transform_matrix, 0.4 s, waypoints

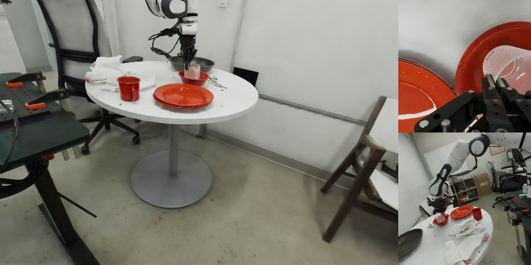R 771 -96 98, 11 1 -99, 99 7 11, 3. Camera 22 -762 341, 69 50 -52, 64 -76 11
matrix: -0.067 0.991 0.113 0.771 0.998 0.066 0.013 -0.096 0.005 0.113 -0.994 0.098; gripper: 0.003

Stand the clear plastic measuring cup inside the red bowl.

matrix: -0.075 0.988 0.136 0.778 0.997 0.075 0.006 -0.097 -0.004 0.136 -0.991 0.078; gripper: 0.000
